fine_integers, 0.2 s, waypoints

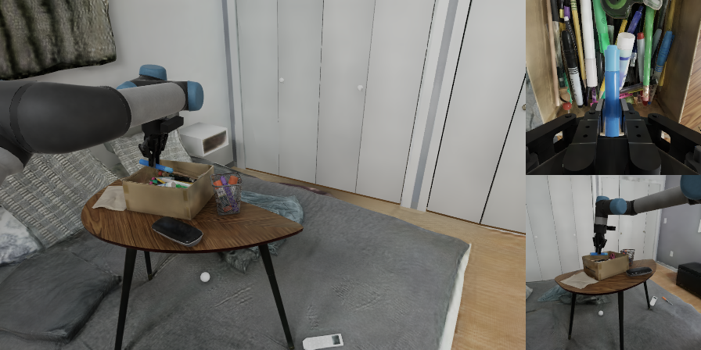R 857 113 145, 6 15 -99, -98 19 -3, 16. Camera -159 -383 566, 91 12 -40, 13 -99 -1
85676,11345,14536,-19093,23131,1197,1593

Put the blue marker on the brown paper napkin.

84263,16650,19231,-18895,22830,923,8
